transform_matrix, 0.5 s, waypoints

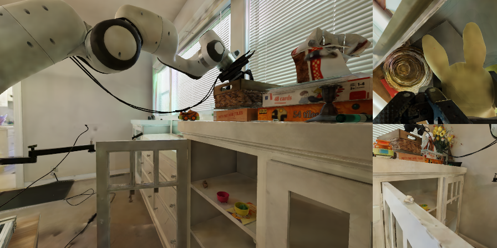R 929 -66 534, 71 -20 -68, -32 77 -56, 50. Camera 192 -462 394, 64 77 -3, 77 -64 0
matrix: -0.632 -0.317 0.707 0.929 -0.610 0.767 -0.201 -0.066 -0.479 -0.558 -0.678 0.534; gripper: 0.050

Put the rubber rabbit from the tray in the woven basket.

matrix: -0.644 -0.287 0.710 0.935 -0.607 0.756 -0.245 -0.068 -0.466 -0.588 -0.661 0.517; gripper: 0.010
